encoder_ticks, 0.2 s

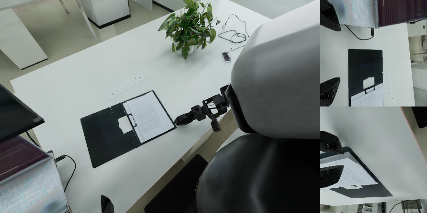R joints 12 -46 16 -98 68 -38 9, 340 -151 38, 43 69 -58, 31 49 82, 23. L joints 56 7 50 -160 27 48 -34, 270 345 254, 79 -20 -57, -26 -97 -2, 92. Camera 115 178 798, 41 -37 -83, -67 -75 0
2183,1529,2226,931,2826,1619,2148,23,2685,2124,2616,224,2354,2592,1667,92

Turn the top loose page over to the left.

2165,1544,2238,940,2832,1621,2154,24,2685,2124,2616,224,2354,2592,1667,92
